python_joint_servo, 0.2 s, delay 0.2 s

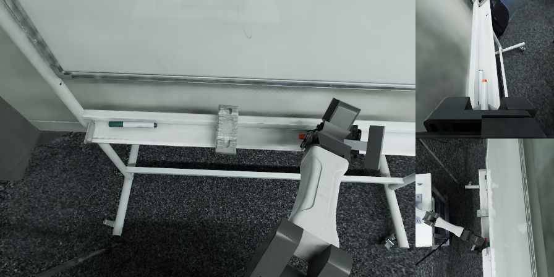R joints -30 154 130 -23 22 67, 564 -353 53, 37 -64 -67, -84 7 -53, 16. Camera 240 -28 695, 45 -1 -89, 0 -100 1
arm.servo_j([-0.520, 2.688, 2.274, -0.394, 0.383, 1.174])
arm.gripper.move(0.016)

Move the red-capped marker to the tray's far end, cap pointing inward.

arm.servo_j([-0.521, 2.669, 2.307, -0.399, 0.393, 1.176])
arm.gripper.move(0.011)
